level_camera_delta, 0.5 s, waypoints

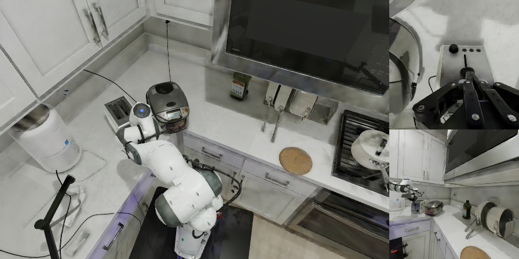R -316 999 792, -28 87 40, -80 1 -59, 0. Camera 1194, 0 78 62, 100 0 0

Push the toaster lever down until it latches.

R495498502500501501499
